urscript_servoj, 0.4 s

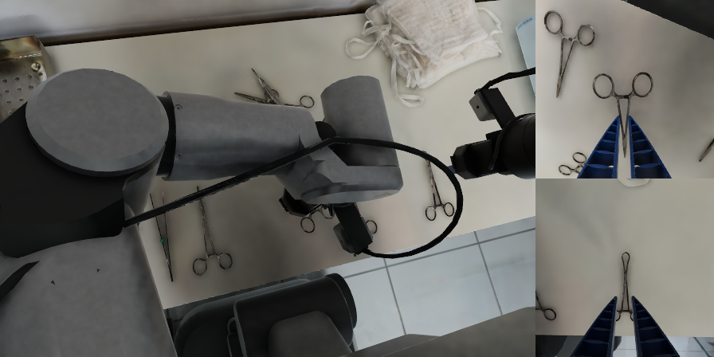R joints -16 -86 40 -129 121 -65 143, 233 -316 77, 7 2 -100, 1 -100 -2, 18. L joints -80 24 -88 -100 -106 -70 -25, 244 -31 58, -9 -7 -99, -35 94 -3, 10. Camera 191 172 703, 14 -22 -97, -23 -96 18
servoj([-0.2829, -1.4987, 0.7015, -2.2501, 2.1124, -1.1335, 2.4953]) # right
rq_move(210) # right
servoj([-1.3969, 0.4207, -1.5299, -1.7371, -1.8432, -1.2160, -0.4423]) # left
rq_move(230) # left

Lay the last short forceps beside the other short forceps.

rq_move(209) # right
servoj([-1.3965, 0.2401, -1.6440, -1.6281, -1.8750, -1.1967, -0.1609]) # left
rq_move(255) # left
